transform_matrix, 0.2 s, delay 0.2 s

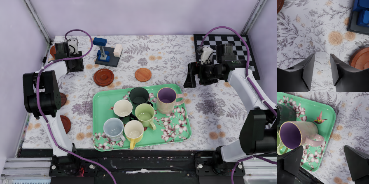R 329 -212 161, 43 51 -75, 40 -85 -35, 89. L 509 346 55, 71 -5 -70, -3 -100 4, 32. Camera -182 7 948, 51 2 -86, 0 -100 -3
right matrix: 0.808 0.401 0.431 0.329 0.149 -0.848 0.509 -0.212 0.569 -0.347 -0.745 0.161; gripper: 0.089
left matrix: 0.706 -0.033 0.708 0.509 0.005 -0.999 -0.052 0.346 0.708 0.040 -0.705 0.055; gripper: 0.032

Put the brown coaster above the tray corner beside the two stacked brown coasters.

right matrix: 0.808 0.401 0.431 0.329 0.149 -0.848 0.509 -0.212 0.570 -0.347 -0.745 0.161
left matrix: 0.671 0.008 0.741 0.472 0.120 -0.988 -0.097 0.298 0.732 0.154 -0.664 0.070
